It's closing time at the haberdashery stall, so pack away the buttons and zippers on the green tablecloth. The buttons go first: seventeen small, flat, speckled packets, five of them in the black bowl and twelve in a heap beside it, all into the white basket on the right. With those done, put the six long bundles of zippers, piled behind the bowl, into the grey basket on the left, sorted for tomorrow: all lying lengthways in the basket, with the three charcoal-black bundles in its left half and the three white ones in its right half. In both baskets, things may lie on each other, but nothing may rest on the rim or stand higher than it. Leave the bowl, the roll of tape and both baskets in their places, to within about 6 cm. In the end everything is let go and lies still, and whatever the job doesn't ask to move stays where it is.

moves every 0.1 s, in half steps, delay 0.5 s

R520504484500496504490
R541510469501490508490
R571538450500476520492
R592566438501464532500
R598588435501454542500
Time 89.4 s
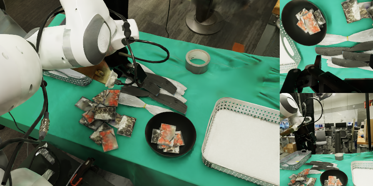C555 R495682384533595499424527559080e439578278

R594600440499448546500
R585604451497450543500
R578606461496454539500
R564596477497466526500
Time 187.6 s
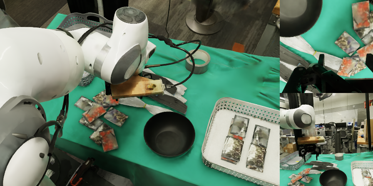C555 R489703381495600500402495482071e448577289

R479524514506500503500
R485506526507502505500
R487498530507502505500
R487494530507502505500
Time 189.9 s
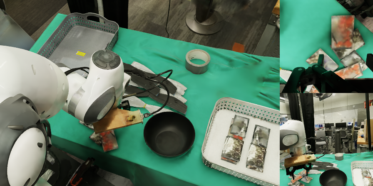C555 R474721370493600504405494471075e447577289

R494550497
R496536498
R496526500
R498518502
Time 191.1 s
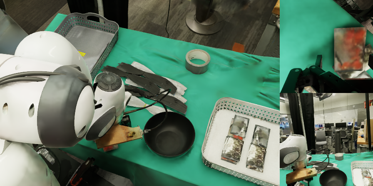C555 R474739367493600504404494472078e459580306

hold
R500500502500500500460
R500500502500500500460
R500500502500500500460
R500500500500500500465
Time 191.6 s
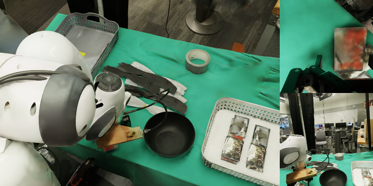C555 R474740367493600504404494471078e459580306

R500500500500500500473
R500500500500500500482
R500500498500500500484
R500500498500500500485
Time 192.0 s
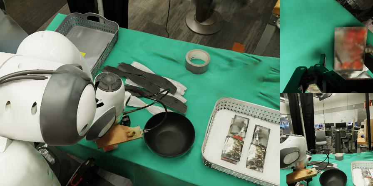C555 R474740367493600504405494471067e459580306

R504476500500500500485
R506452503
R518412500
R532376495
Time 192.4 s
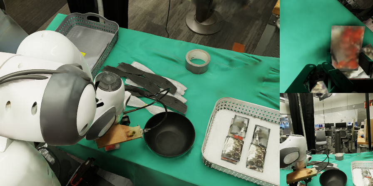C555 R474740367493600504405494471047e459580306

R565348487
R590334480
R624340477
R644354474
R660380477
R669402482
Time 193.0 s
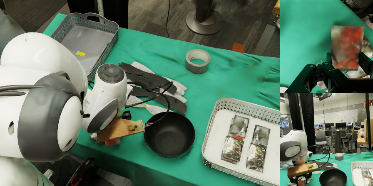C555 R476731369491600504405493471047e455578298

R675426485494506499490
R682442491492514499490
R686462494490526497490
R691474498490534497490
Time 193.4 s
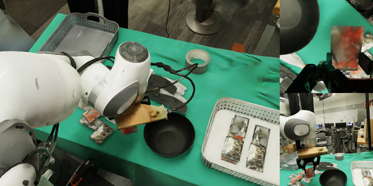C555 R493709369492599506404494471047e446577283

R693490499487542495490
R693498501487548495490
R693510501487554495490
R695518503487556495490
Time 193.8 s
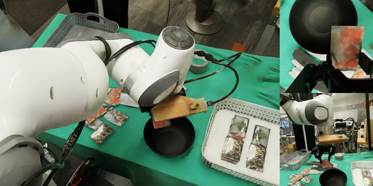C555 R518696368495600508403497476047e450577284

R695530503485554496490
R695542503485554496490
R691560504488548497490
R690574506488544499490
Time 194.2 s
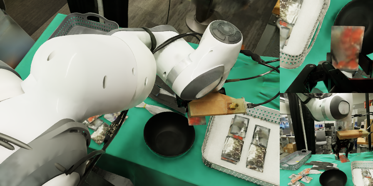C555 R546693368500600507400500495047e464578293

R671588504490530499490
R657598505490520501490
R625604505490512501490
R603602505492510501490
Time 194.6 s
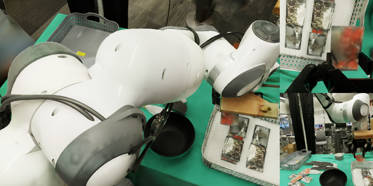C555 R573697368505600504402504521047e481584303

R571592502494506501490
R550580499494506501490
R536560496496504498490
R526544495
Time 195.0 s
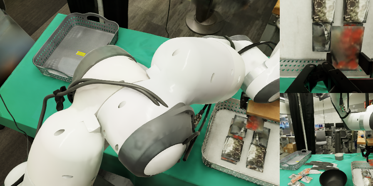C555 R594708369506600502406505533047e497595311

R513522489498504498517
R500508484498504498517
R498498484498504498517
R498494484498504498510
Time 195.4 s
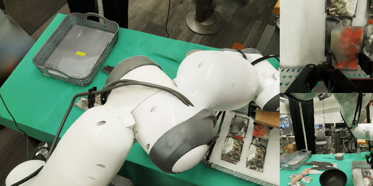C555 R605725370504600499406504535047e508608317

R498494484
R496494484
R496494484
R497494486
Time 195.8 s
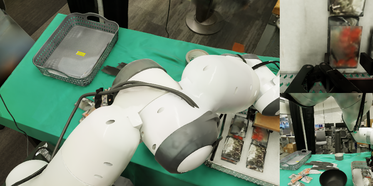C555 R606729370504600499406504535057e510611318

R493494491
R491494495
R492494499
R494496501
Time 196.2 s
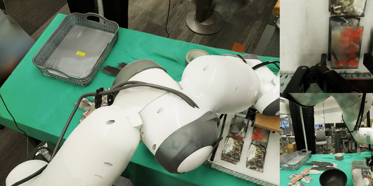C555 R607729369505600499407505535064e510611318

hold
hold
hold
R504502500
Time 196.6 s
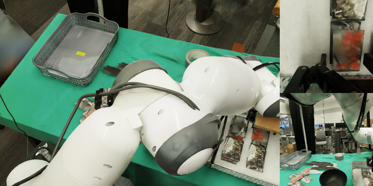C555 R606729368505600498407505537064e510611317

R504502500
hold
hold
hold
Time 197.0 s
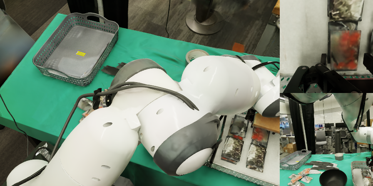C555 R606728368505600498407505537064e510609316

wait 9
R498468502500500500506
R492434505500500500506
R461396508498500500505
R423366510
R369368514
R324384513
R292418508
R275446502
R270470496496498502500
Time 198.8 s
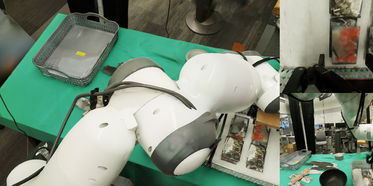C555 R606721369506600499407506537070e507606315

R274484494498494500500
R280496493500468500500
R286502493498444500500
R300506491498422500500
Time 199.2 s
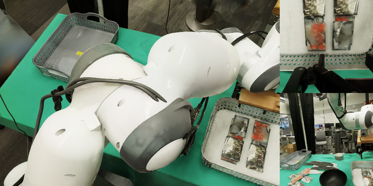C555 R587705376506600499407506536070e494594312

R316510492498408500500
R330514492498400502500
R340516493498398502500
R343520497498396502500
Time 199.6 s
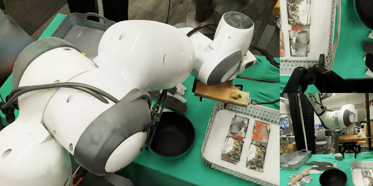C555 R556704380504600498404504527070e479584306

R341524499500396502500
R337530501500402502500
R335534502500406502500
R345536503500430502500
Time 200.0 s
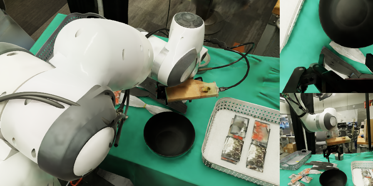C555 R529707382504600497402503482070e467580302

R359538501500450502500
R389542498502472502500
R413546497502484502500
R449536495502494502500
